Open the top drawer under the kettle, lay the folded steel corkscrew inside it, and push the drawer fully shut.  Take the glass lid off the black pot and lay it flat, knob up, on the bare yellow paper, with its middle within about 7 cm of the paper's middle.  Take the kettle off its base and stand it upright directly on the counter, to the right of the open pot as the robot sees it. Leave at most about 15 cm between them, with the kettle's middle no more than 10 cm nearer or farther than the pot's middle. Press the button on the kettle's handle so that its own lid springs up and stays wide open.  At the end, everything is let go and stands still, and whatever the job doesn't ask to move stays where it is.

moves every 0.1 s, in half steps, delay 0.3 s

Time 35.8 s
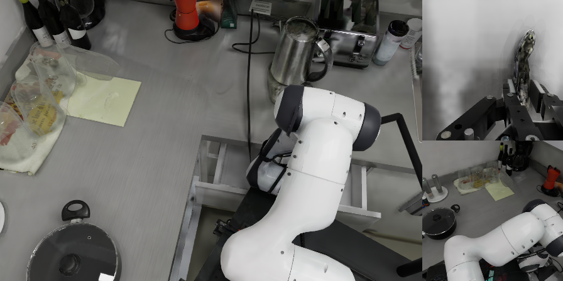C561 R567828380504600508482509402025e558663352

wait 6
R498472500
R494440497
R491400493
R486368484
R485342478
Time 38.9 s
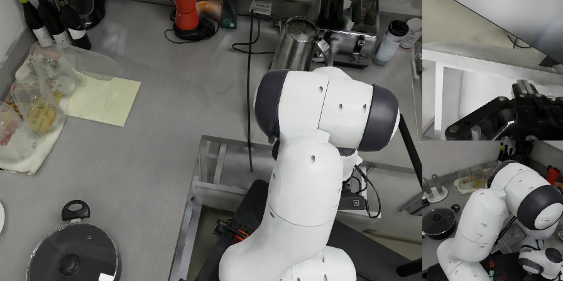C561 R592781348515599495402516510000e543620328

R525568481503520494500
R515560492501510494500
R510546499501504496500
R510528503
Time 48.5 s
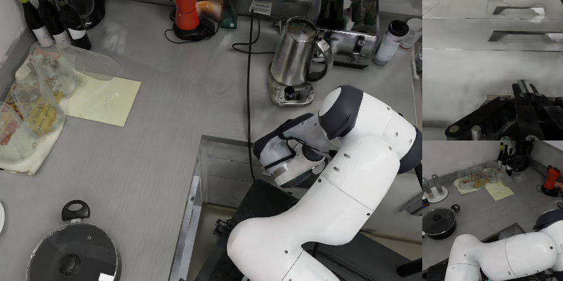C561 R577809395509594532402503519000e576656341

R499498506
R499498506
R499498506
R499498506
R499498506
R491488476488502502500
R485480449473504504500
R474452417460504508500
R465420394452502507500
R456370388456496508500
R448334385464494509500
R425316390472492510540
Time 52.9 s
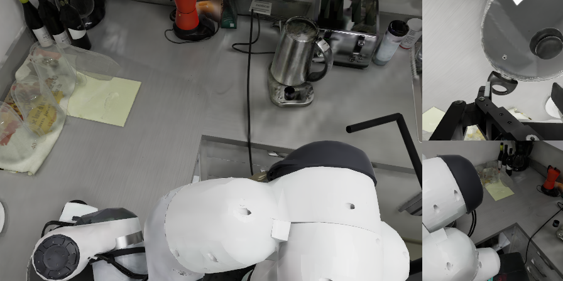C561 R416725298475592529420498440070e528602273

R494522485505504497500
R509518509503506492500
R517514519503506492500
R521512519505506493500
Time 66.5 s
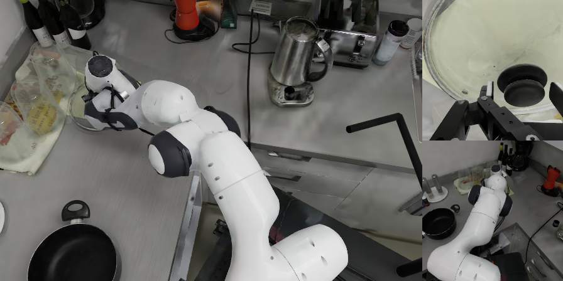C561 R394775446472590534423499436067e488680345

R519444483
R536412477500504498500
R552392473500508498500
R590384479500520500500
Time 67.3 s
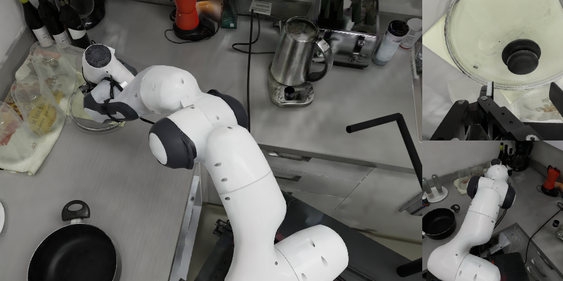C561 R399758446472589537420500440067e492661343

R674410487508548503500
R666410486510548503500
R658410485510546503500
R656416486510544503500
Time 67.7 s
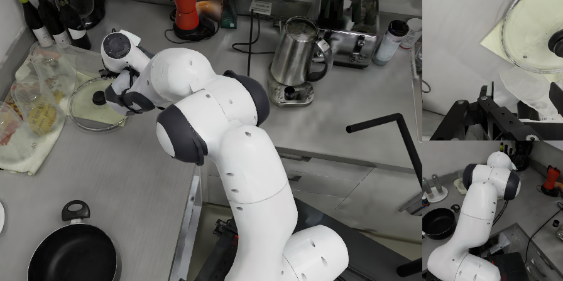C561 R423743450481586547409502459067e499641337

R653420490510542503500
R652428494510540503500
R652434498510538503500
R652442500510536503500
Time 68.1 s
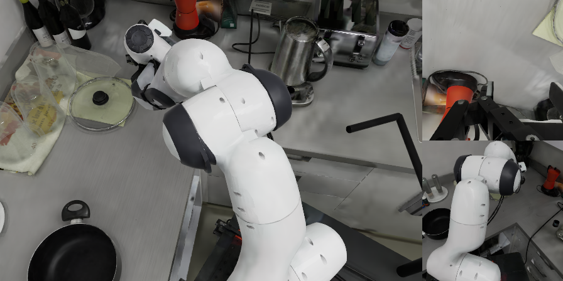C561 R450729452493583555401502484067e504626328

R651448504508534501500
R651454506508530501500
R650458510508528499500
R650460512507526497500e525482481
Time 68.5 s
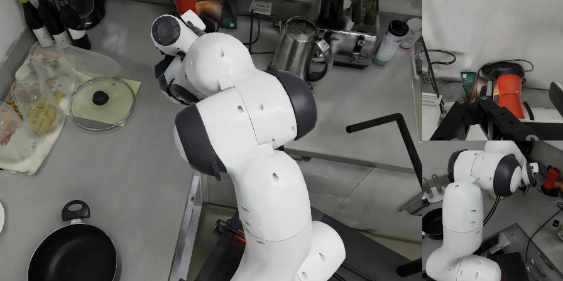C561 R478719454505580560400501507067e510618321

R652462514507526497500e524486487
R649462518507524497500
R644462521506524499500
R646464521506524499500
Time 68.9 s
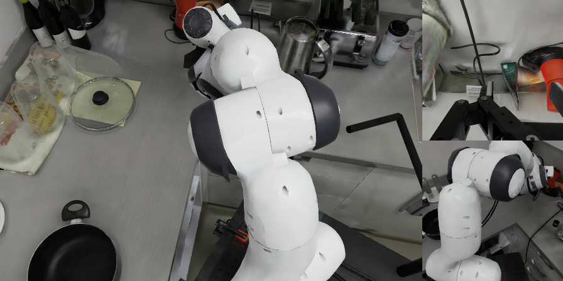C561 R505712456516578560403501524067e516614317

R650466522504524501500
R653472518500522502500
R653478516493518503500
R652484510487512506500
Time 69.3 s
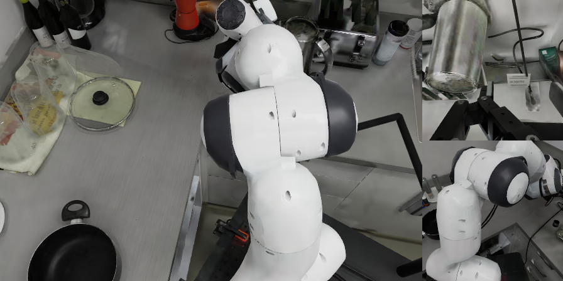C561 R532706458526576560408501539067e521612316

R648490508481508507500
R646500499474504510500
R642506497470502514500
R636524496467500515500
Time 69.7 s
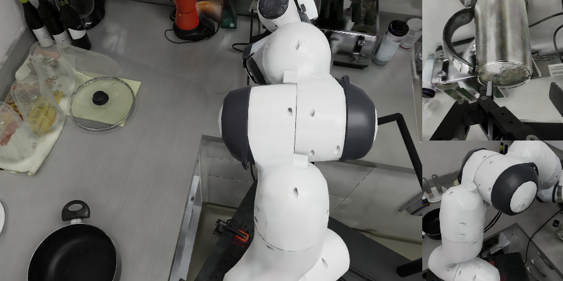C561 R560704457530579554414498551067e528612317

R631540501467498515500
R593578514474494512500
R559612527480494509500
R515640539487492506500
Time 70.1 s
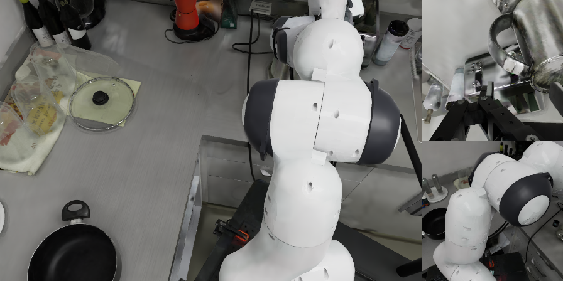C561 R586705450526588540418499557067e536613319

R485654544492492503500
R475642549498492502500e498572583
R475628547500492500500
R482586542502492498500
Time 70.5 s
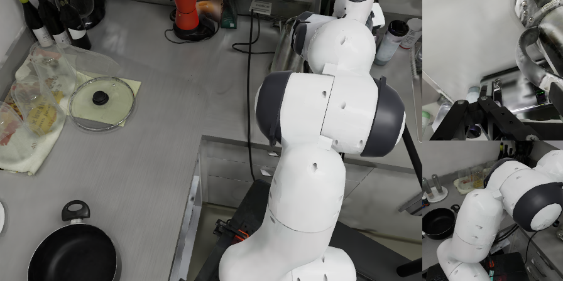C561 R597719447522593531418500558067e541618326

R488546539502492498500
R491518535502492498500
R491502535502492500500
R491500533500492500500
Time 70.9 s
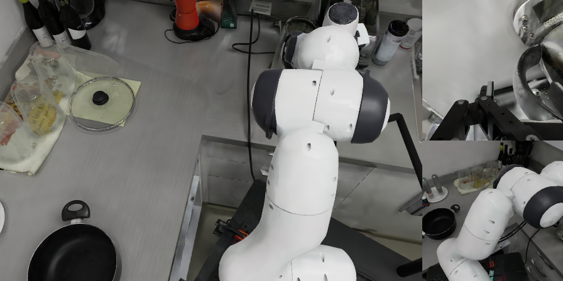C561 R595737449521593530418500557067e541625334

R489504531500492500500
R490508525
R491512517
R495512509
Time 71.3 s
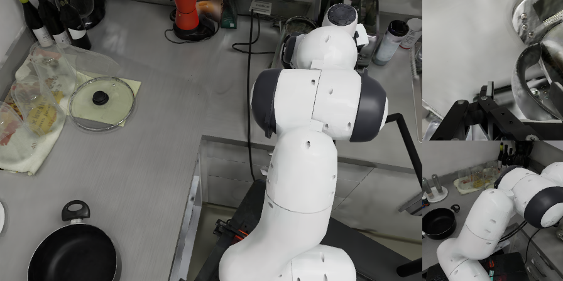C561 R595737450521593531417500556067e540626335

R499506504
hold
R502496498
R503496496
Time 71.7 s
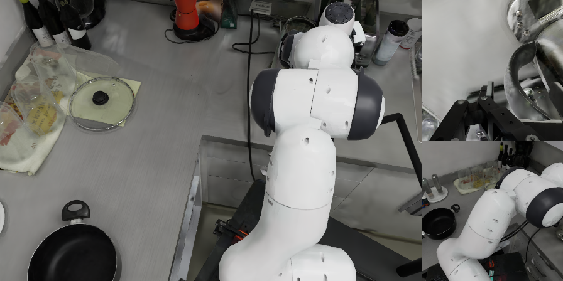C561 R593738453520593531416500554067e540628337

R501496496
R499498496
R497498495
R497498495
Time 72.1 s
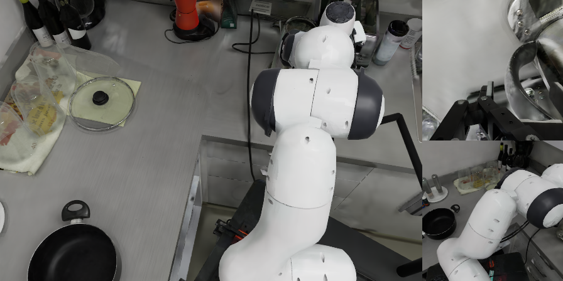C561 R594738453520593531416500554067e541629337

R497498495
R499498496
R499498496
R511506510505500497490
R525516526511500494490
R528530530511500494492
R527546534509500493500
R523556534505500495500
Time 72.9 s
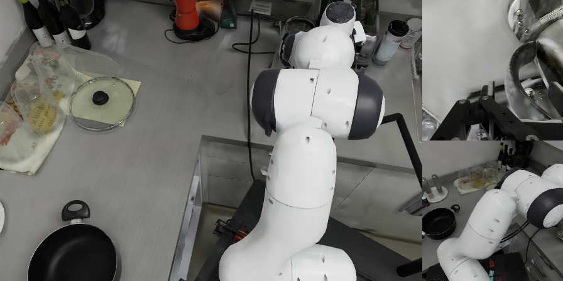C561 R594738454520593531416500554060e541629337

R521558539505500497500
R520556541505500497500
R522554544507500497500
R522552542507500497500
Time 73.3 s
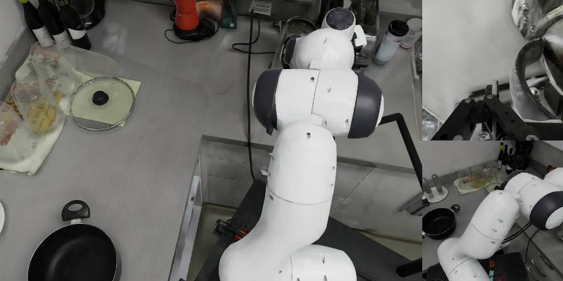C561 R597743455522592533416500555056e542632340

R522554542505498497500
R517540535505498497500
R513526532505498495500
R512514528507500495500
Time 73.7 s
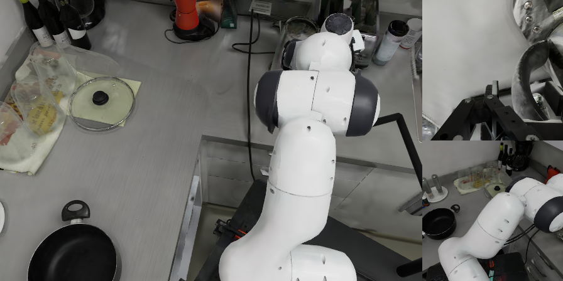C561 R599750458522592533417500555056e544637343

R511506524507500497500
R509504522507500497500
R509504520505500497500
R508506517
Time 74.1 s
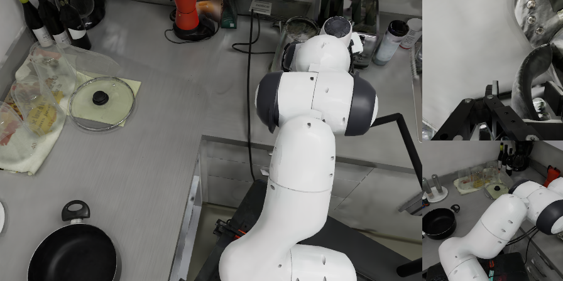C561 R599754459522592533416500555056e545641346

R506506513
R505504507
R506502503
hold
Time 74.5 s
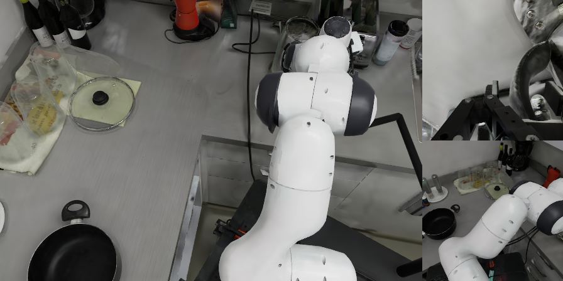C561 R600754461522591534416500555056e545642346

R502498498
R501496496
R501498496
R501498496
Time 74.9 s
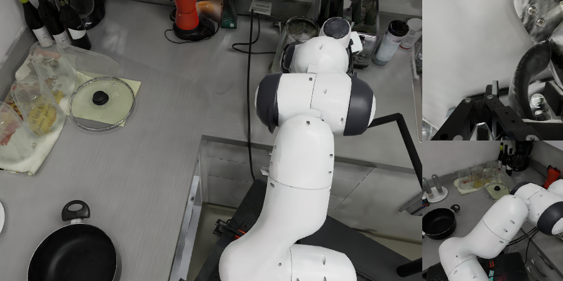C561 R600755462523591535416500555056e545643347

R499498496
R496498497
R496498497
R496498497
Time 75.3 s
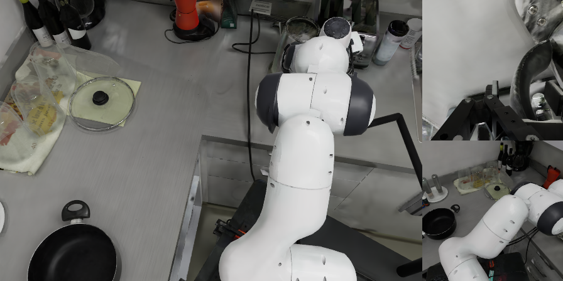C561 R601755462523591535416500555056e545643347

R496498497500500500460
R496498497500500500460
R496498497500500500460
R498498498500500500460
R499498496500500500466
R496500497500500500475
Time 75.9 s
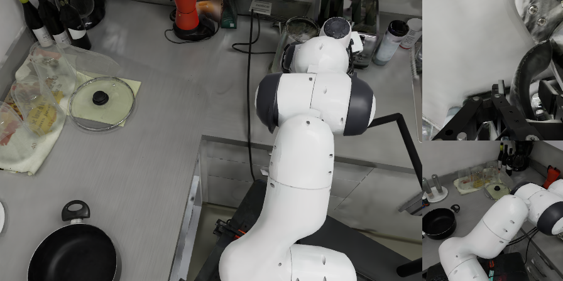C561 R601755462523591535416500555039e545643347

R496500497500500500475
R496500497500500500475
R496500497
R496500497
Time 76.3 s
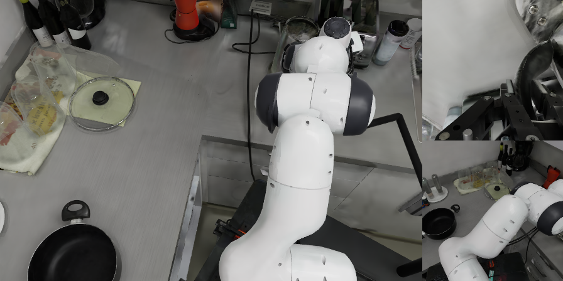C561 R601754462523591535416500555026e545643347

R496500497
R496500497
R496500497
R496500497
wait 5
R500478498
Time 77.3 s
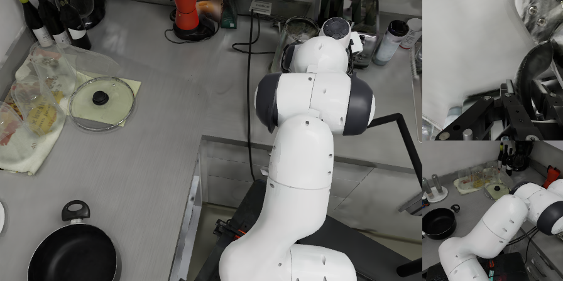C561 R601754462523591535416500555026e545643347

R500456498
R500434500
R502418498
R504396499
R507378497
R499352506
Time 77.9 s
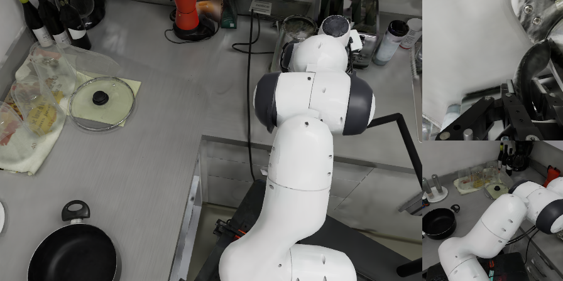C561 R599751462523591535416500555024e544641346

R490334511
R451344517506498501475
R416360522506494501474
R377396528508492501474
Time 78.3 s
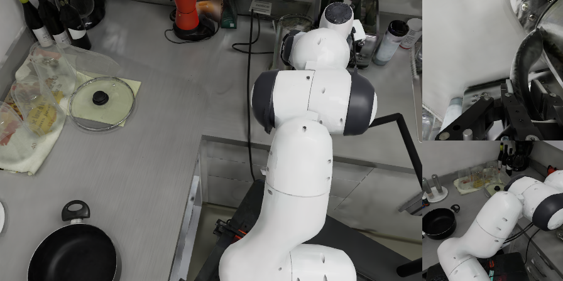C561 R598741461523592533416502554026e542635342

R352424531508490501490
R340442533506490501490
R340448533506488499490
R349448535506488499475
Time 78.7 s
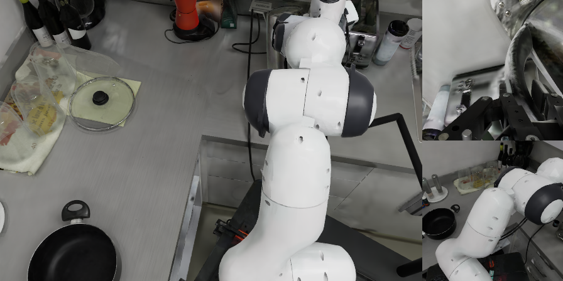C561 R584728463521592534413502549028e537628337

R500500500500500500484
R500500500500500500493
R533506497
R515498506
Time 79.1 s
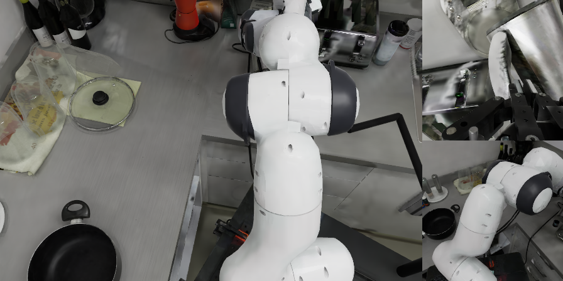C561 R557721468517591539409499541005e529625334

R505496509
R505496509
R507496507
R509496507
